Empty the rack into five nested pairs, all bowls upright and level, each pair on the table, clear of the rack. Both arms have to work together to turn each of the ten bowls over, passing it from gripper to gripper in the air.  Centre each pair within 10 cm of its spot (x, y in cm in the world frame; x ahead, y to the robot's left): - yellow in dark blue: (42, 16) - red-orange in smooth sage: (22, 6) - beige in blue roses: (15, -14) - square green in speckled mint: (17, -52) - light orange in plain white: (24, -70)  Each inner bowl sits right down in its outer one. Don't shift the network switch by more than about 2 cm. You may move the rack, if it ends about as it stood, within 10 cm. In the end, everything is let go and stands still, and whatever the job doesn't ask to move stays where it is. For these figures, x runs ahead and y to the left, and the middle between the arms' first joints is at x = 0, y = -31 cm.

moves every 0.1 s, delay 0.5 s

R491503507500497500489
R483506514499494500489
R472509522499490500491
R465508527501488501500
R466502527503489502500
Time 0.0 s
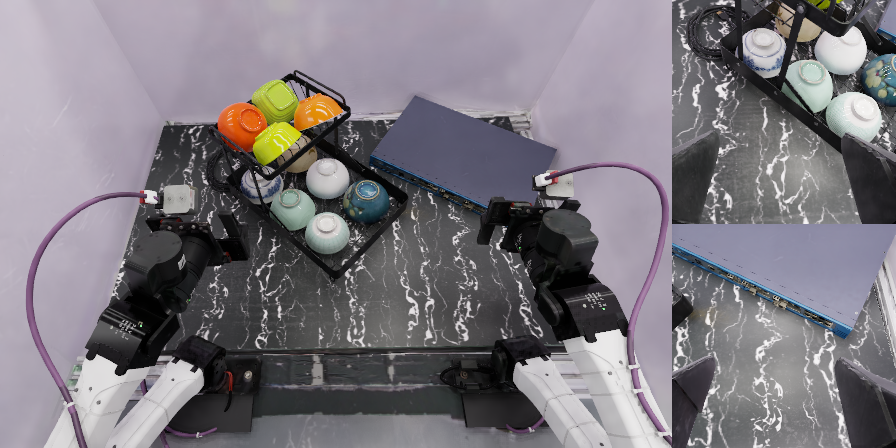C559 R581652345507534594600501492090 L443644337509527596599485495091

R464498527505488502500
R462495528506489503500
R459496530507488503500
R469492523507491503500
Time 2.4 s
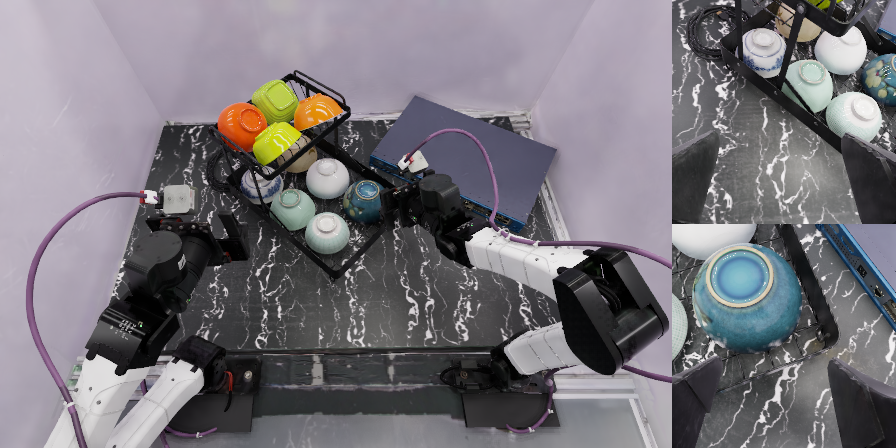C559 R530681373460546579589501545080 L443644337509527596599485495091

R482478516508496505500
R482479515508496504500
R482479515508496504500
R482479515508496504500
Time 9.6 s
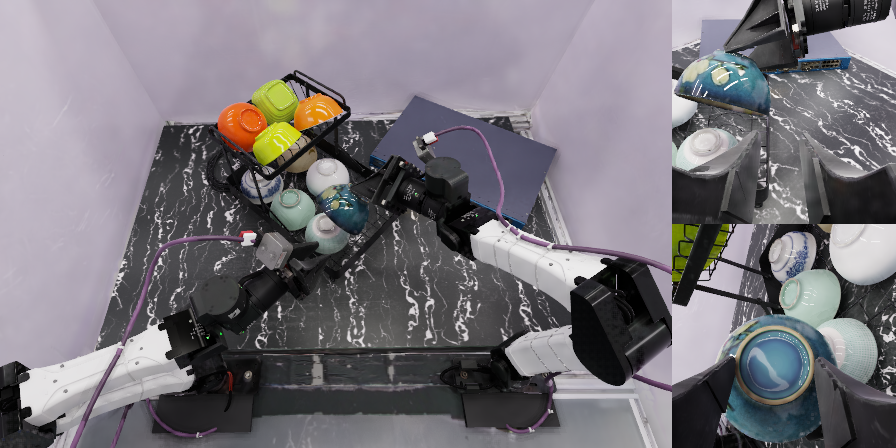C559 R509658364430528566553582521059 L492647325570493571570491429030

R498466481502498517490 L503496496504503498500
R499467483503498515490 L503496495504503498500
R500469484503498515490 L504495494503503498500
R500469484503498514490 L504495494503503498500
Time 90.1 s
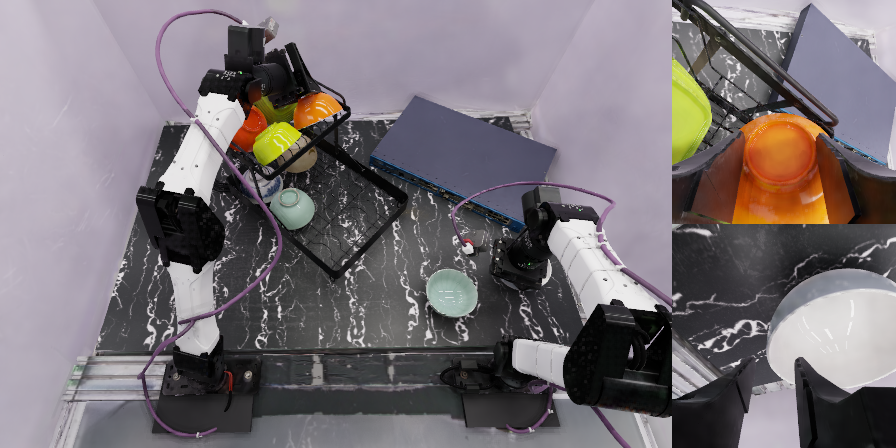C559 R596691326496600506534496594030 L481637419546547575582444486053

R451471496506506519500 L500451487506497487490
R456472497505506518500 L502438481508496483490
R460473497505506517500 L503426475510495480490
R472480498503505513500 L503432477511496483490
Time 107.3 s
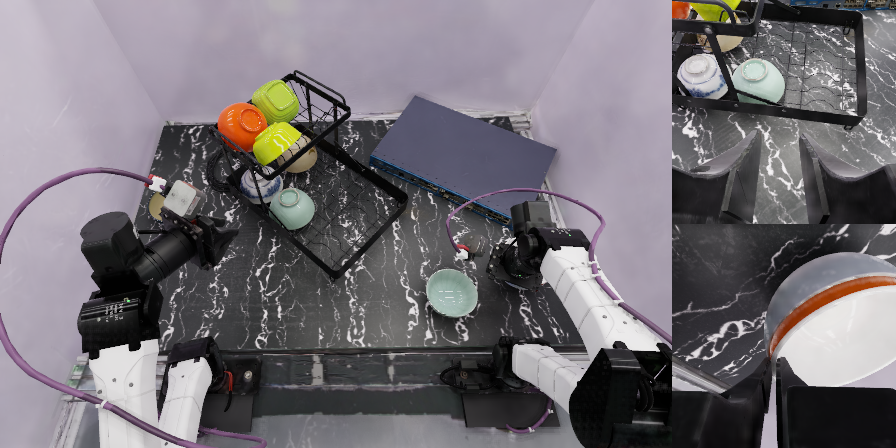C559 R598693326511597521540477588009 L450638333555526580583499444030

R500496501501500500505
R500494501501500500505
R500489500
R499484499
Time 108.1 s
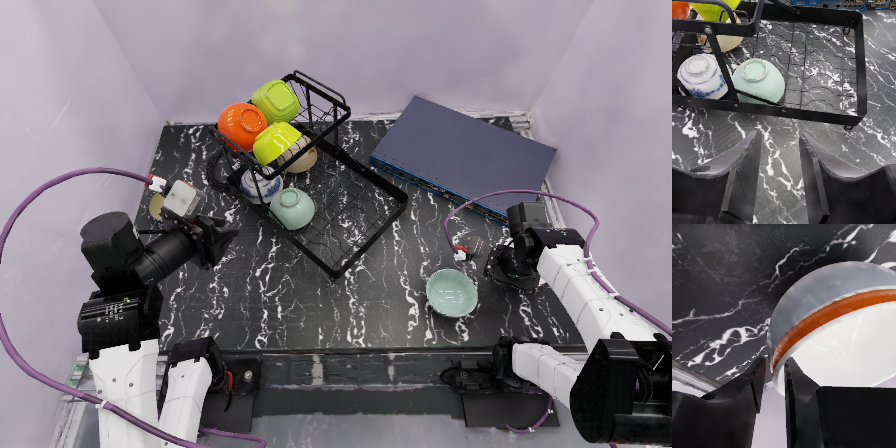C559 R598695326511598519541478589015 L450638333555526580583499444030

R464482514504499514540
R457484518505499516540
R457487518505500517540
R456489519505501518521
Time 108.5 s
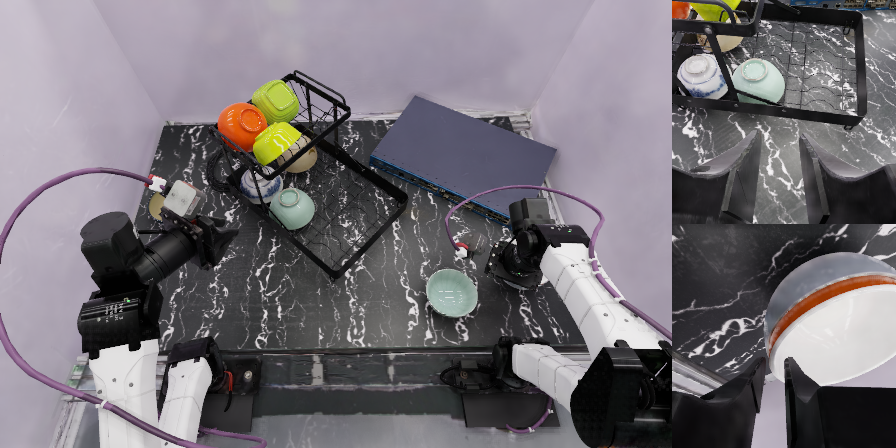C559 R597690326511597520541477588015 L450638333555526580583499444030

R455489522506501519516
R453487527508501519507
R451487530509501519500
R450486531509501520500
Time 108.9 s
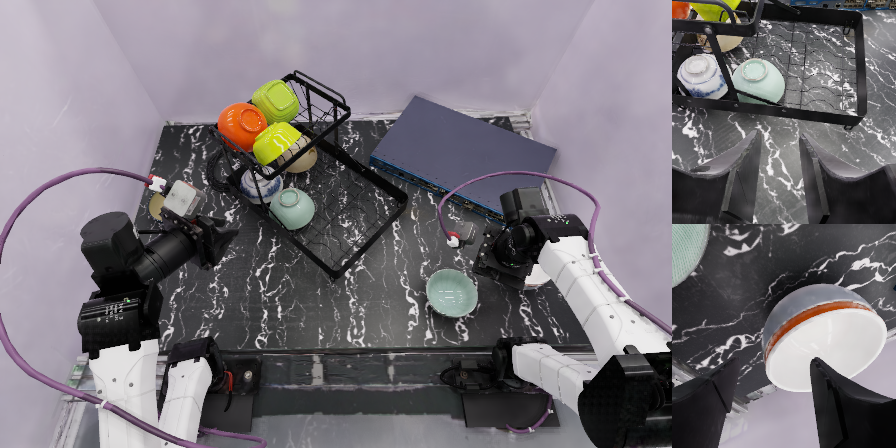C559 R588686330501597524540477589055 L450638333555526580583499444030

R450486532509501520500
R449486532509500520500
R448485533510500520500
R448484533510500520500
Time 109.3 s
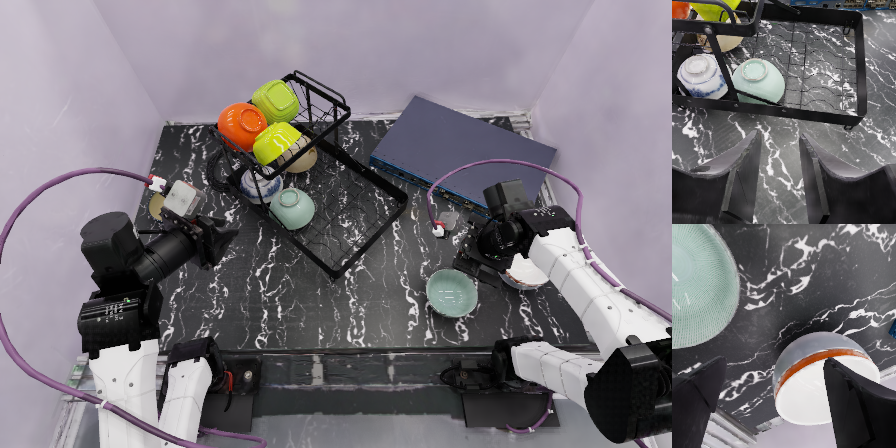C559 R575685334487595527543481588074 L450638333555526580583499444030

R447483534510500521500
R447482534511499521500
R446482534511499521500
R445481534511499521500
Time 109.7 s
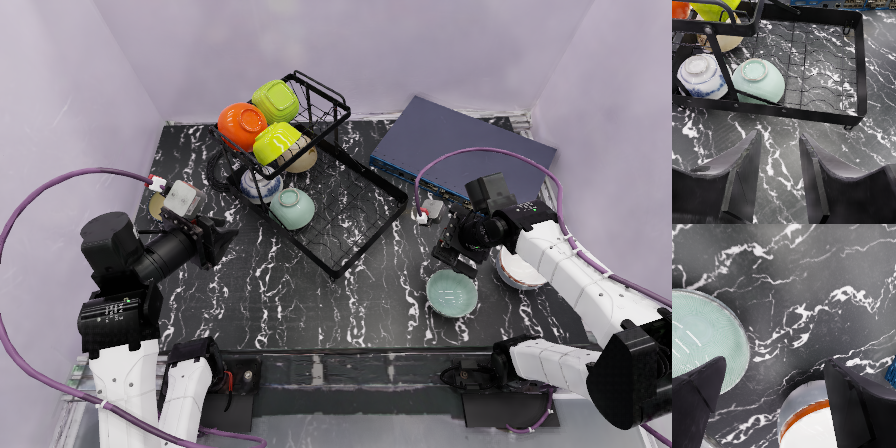C559 R562685340473591530545484588074 L450638333555526580583499444030

R445481534511499521500
R445481533510499521500
R445480533511499522500
R445480533511498522500
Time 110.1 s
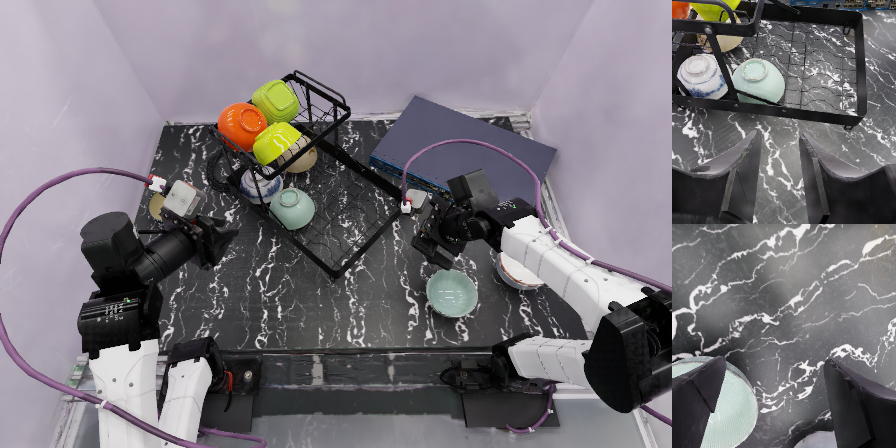C559 R549685346460585534547487587074 L450638333555526580583499444030

R444479533512498522500
R444480532511498523500
R444479531512498523500
R444478530512498523500
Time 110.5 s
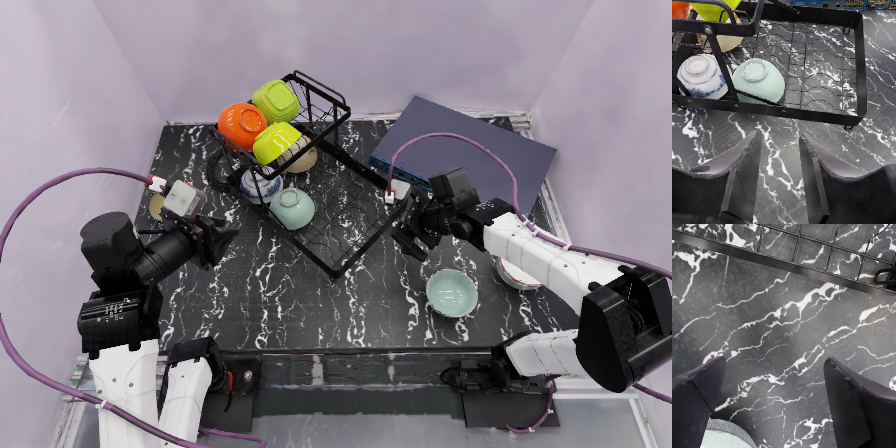C559 R535686352448576538548490587074 L450638333555526580583499444030

R445477530512498523500
R444477529513497524500
R445476529513497524500
R444473529514497525500
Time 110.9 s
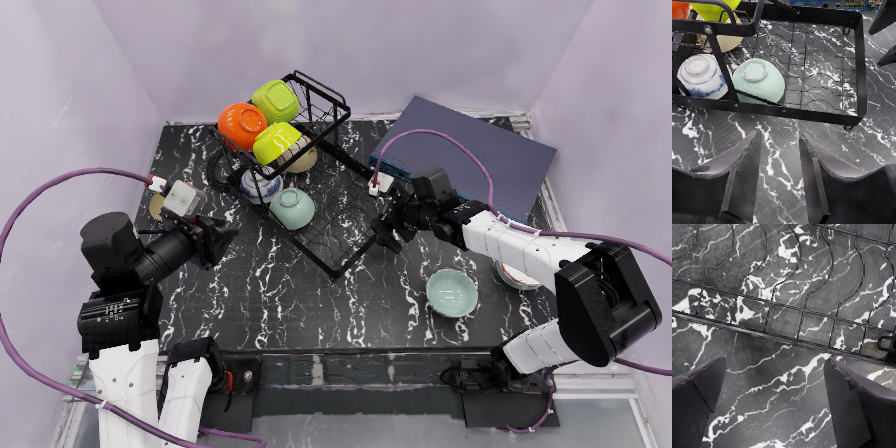C559 R521687358436566540549494587074 L450638333555526580583499444030

R443469529515497526500
R446466528515498526500
R449465526515498526500
R455465523515498524500
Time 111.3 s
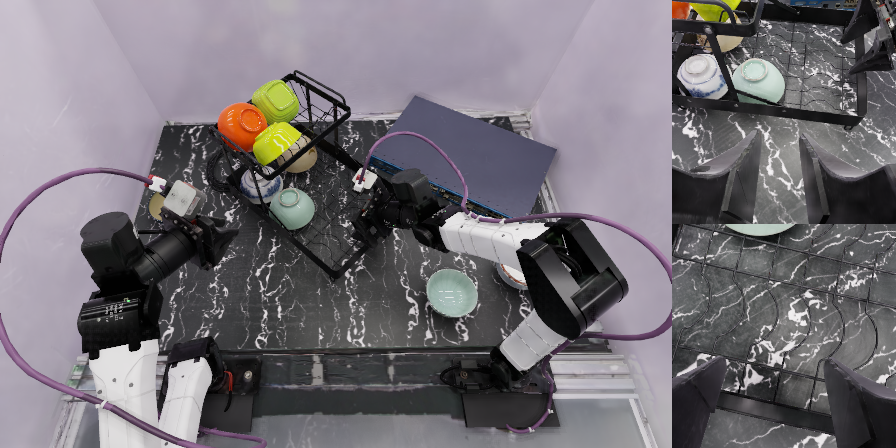C559 R507689364427553542549498587074 L450638333555526580583499444030

R461465521514499522500
R467466518513499520500
R476466516512499516500
R480468515511500514500
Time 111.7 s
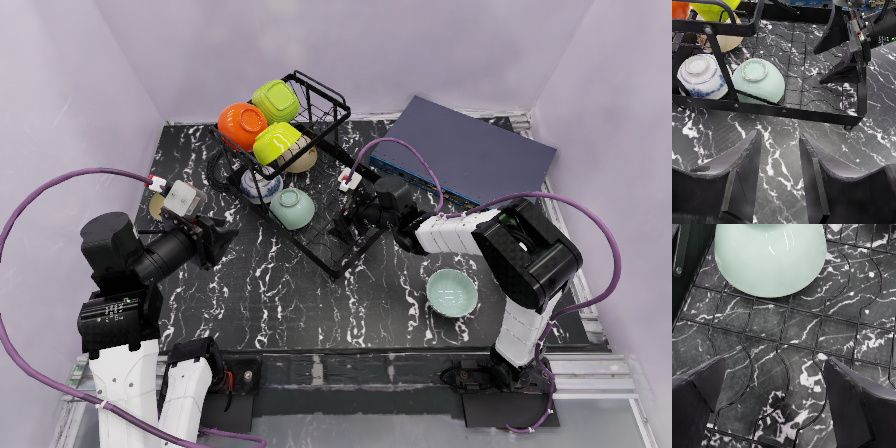C559 R493692368419539543548502588074 L450638333555526580583499444030

R482471514511500513500
R483474512510500512500
R483477511509500511500
R485478510508500511500
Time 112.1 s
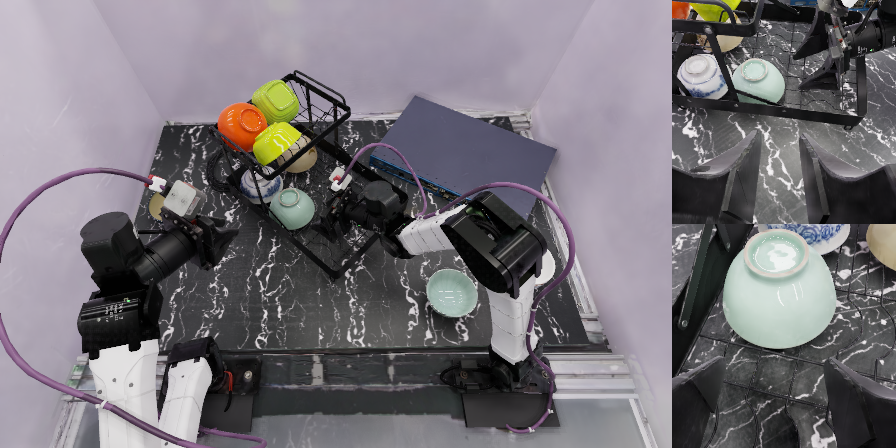C559 R483691372413524544546504589074 L450638333555526580583499444030

R485475512509500511500
R487476511509500510500
R490477510508500509500
R493477508507501507500
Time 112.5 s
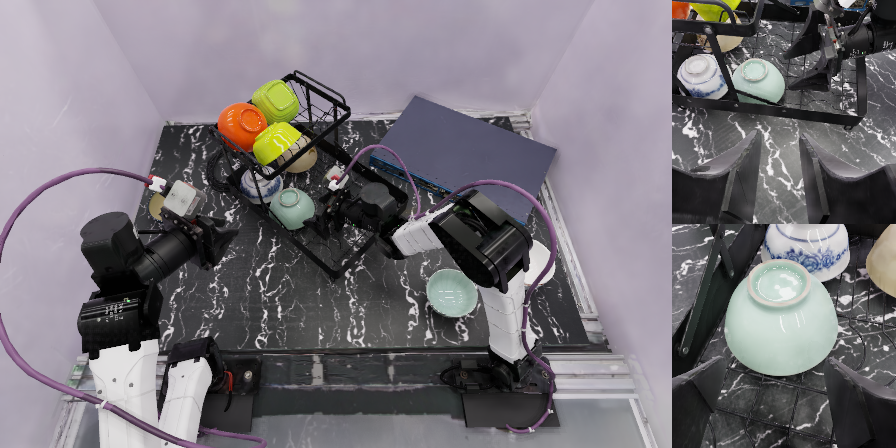C559 R479690373412516544545504589074 L450638333555526580583499444030

R494477508507501506500
R495477508507501506500
R495477508507501506500
R496478509507501505500
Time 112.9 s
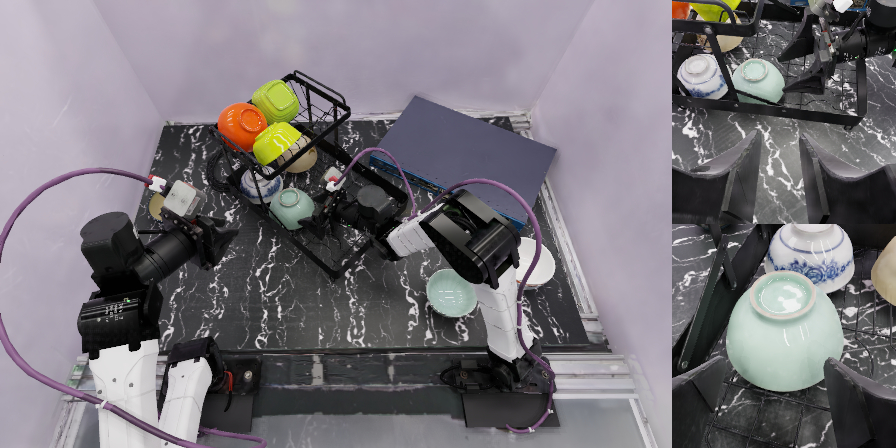C559 R476690374411512544544505589074 L450638333555526580583499444030

R497481508506501505500
R499488505503501503500
R500495503
R501500502
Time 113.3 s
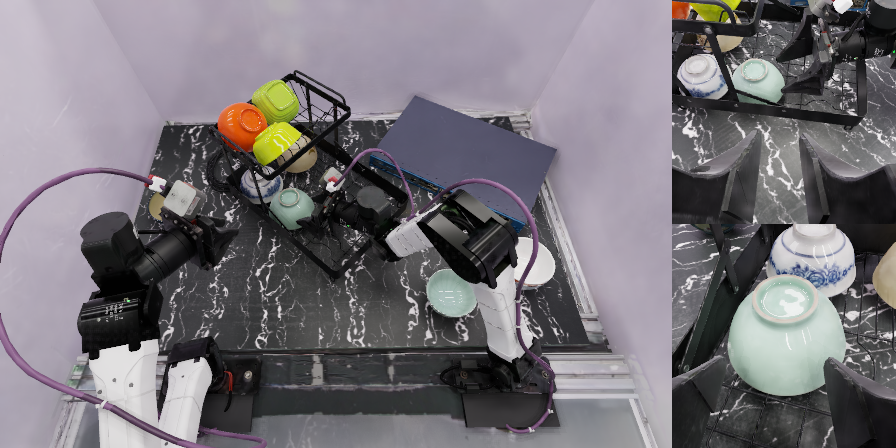C559 R475689374410509543544505590074 L450638333555526580583499444030

R501501501
hold
R500502500
hold
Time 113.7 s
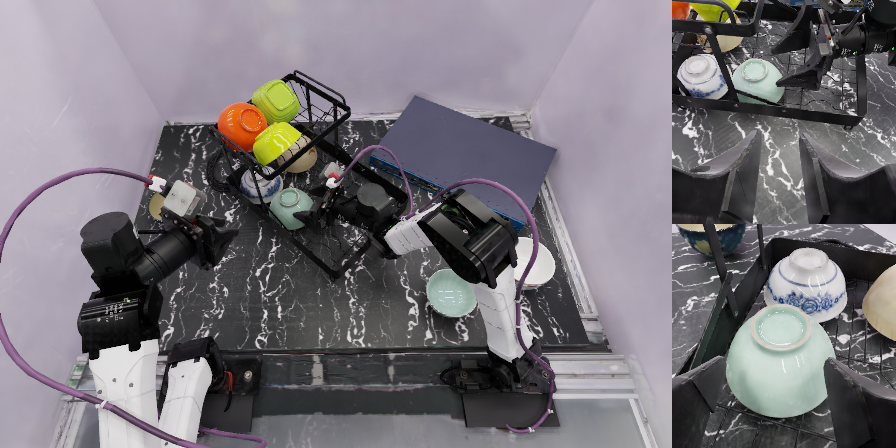C559 R474684376410503544544502590074 L450638333555526580583499444030

R500502500
hold
R500502500
hold
hold
R500502499
R500502499
R500502499
R501502500
R501502500
R501502500
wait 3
R491502505501500500495 L503501503500500499500
R483502510501500501495 L505501505499500498500
R475504514 L508501508499500496500
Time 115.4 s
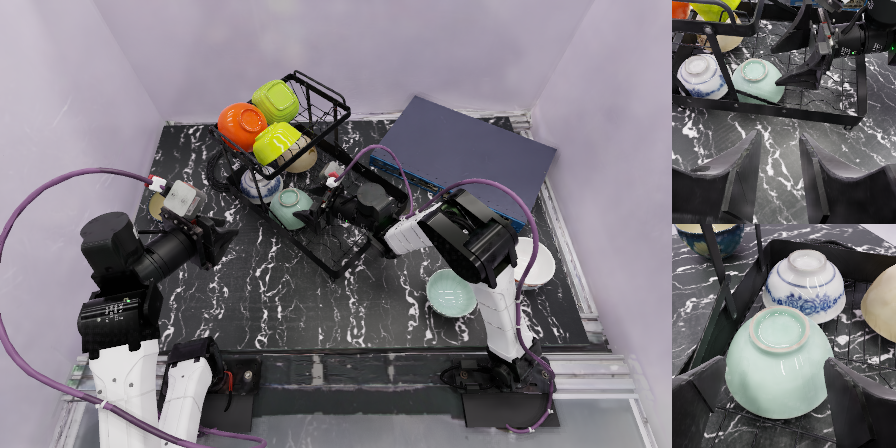C559 R474684376410503544544502590074 L450638333555526580583499444030

R473507514501500502500 L509502511498499495500
R477507510 L510503515498497493500
R483507508 L511507517496496492500
R491505505 L512509517496495491500
R496501503 L512507517496494491500
R498501501 L513506516497494491500
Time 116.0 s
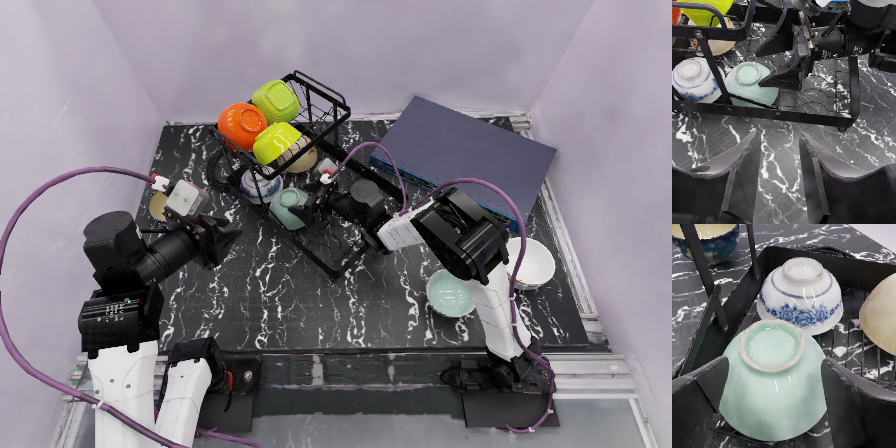C559 R469684380411501545545502589070 L452638333557525578581498441030

L513505515497493491500
R499501500500501500494 L513505513497493490500
R499502500500501500494 L513505512498492490500
R499501501500501500491 L513504511498492490500
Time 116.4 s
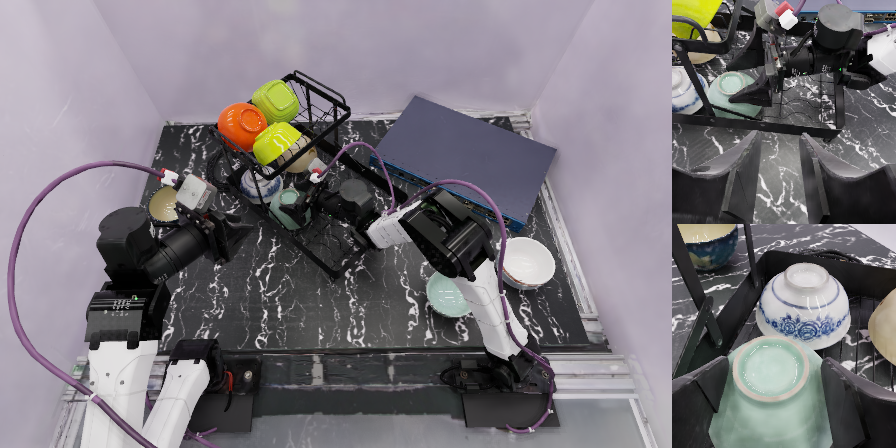C559 R464687382410500544544502590070 L457638335561523576579491440030

R500501502500501500495 L513504509499492490500
R501501502500501500487 L511502508499492490500
R501503501500501499490 L511502507499492490500
R501503501500500499479 L511500506500492489500
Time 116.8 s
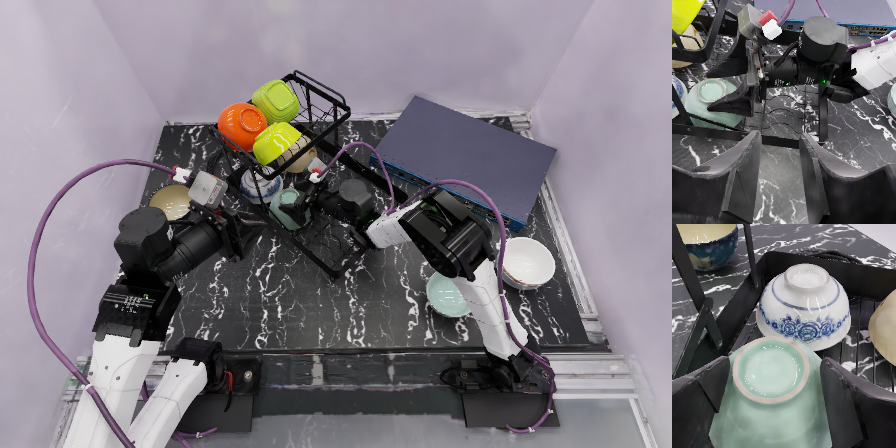C559 R464687382410500544544502590066 L463639336562520576578483440030

R501504501499500499484 L512500505500492489500
R502498500499500499484 L511500505500492489500
R502492498499500499484 L510500505500491489500
R502486497 L510500504500491489500
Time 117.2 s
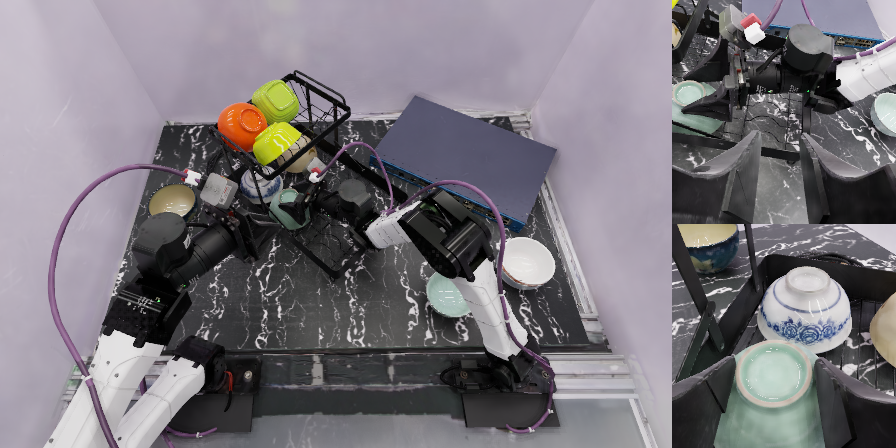C559 R463686382410499544544502590057 L469640336563518576577475442030

R504479497 L510500503500491489500
R511473496497500501490 L510499503500491489500
R517468496494501503490 L509499503500491488500
R525461495492502506490 L508500503500491488500
